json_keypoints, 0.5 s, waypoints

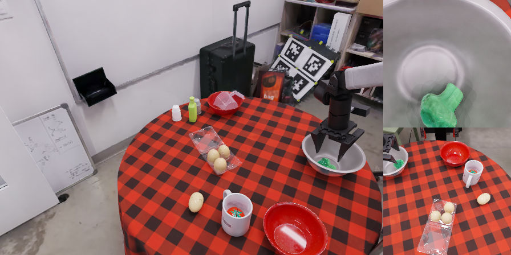R 354 -206 94, -19 -7 -98, -98 8 18, 67. Camera 196 496 699, 60 -50 -63, -67 -74 -5
{"arm": {"points": [376.2, -198.2, 212.1, 396.7, -209.6, 86.6, 311.0, -202.8, 102.4]}}

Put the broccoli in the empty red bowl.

{"arm": {"points": [372.8, -207.8, 169.5, 401.8, -222.4, 46.1, 316.1, -210.6, 55.2]}}
